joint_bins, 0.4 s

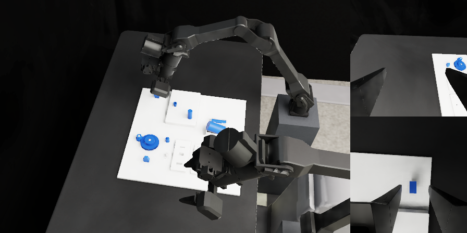R joints 2 127 106 -49 0 1, 507 -237 63, 34 0 -94, 1 -100 0, 39. L joints 0 69 74 -44 1 -1, 352 249 284, 78 -1 -63, 0 -100 2, 86. Camera 321 694 1096, 8 -61 -79, -99 -13 0

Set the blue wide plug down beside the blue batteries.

129 128 127 130 128 128 106 128 128 128 128 128 128 255
